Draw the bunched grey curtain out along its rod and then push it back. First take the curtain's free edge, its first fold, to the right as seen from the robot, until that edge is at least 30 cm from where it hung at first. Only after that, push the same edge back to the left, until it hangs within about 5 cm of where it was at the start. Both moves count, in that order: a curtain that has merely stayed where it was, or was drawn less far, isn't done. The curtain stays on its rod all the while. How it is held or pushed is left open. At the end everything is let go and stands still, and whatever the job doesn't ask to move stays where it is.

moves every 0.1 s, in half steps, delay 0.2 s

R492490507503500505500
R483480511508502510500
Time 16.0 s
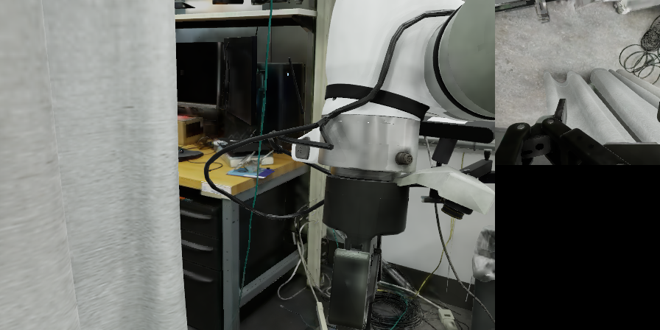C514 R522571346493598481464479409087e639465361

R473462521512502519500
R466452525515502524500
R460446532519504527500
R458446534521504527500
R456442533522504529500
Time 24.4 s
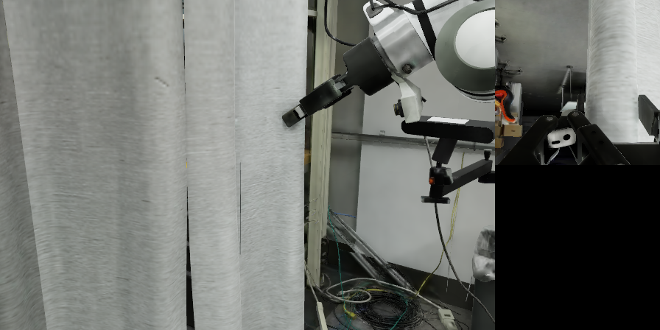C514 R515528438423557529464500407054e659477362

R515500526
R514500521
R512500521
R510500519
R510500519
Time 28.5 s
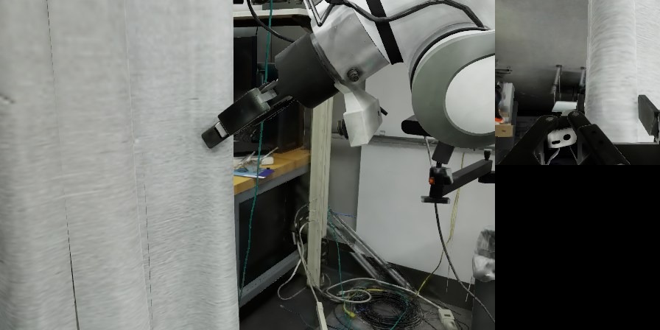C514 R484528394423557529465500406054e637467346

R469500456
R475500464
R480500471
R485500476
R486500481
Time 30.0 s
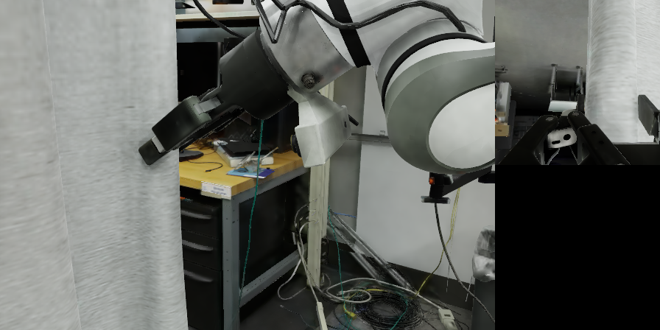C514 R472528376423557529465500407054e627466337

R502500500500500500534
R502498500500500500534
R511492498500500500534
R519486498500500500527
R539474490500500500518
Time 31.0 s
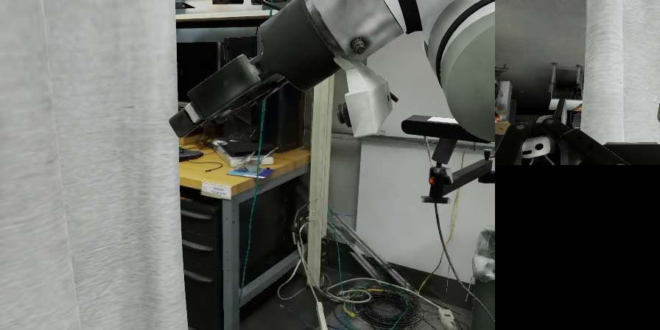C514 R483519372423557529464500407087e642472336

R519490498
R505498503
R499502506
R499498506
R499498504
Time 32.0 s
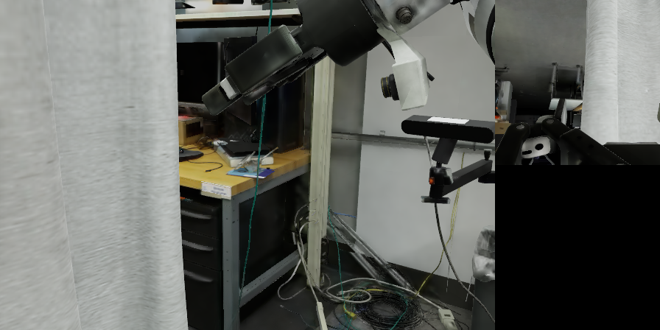C514 R489514370423557529464500407087e652478337

hold
hold
hold
hold
hold
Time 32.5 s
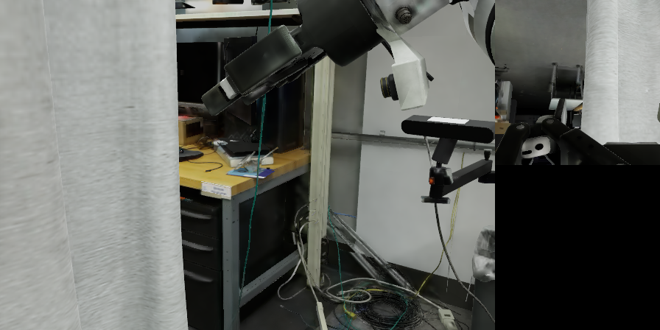C514 R489514370423557529465500407087e652477337

hold
hold
hold
hold
hold
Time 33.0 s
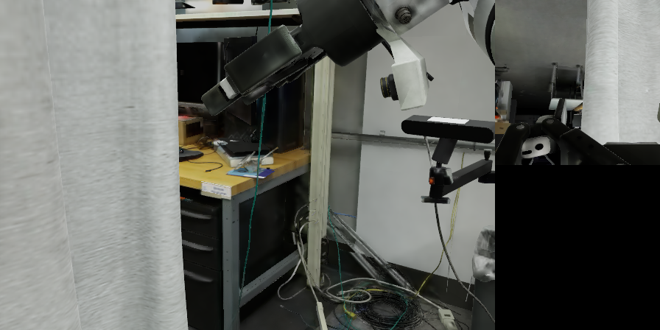C514 R489514370423557529465500406087e652477337

done
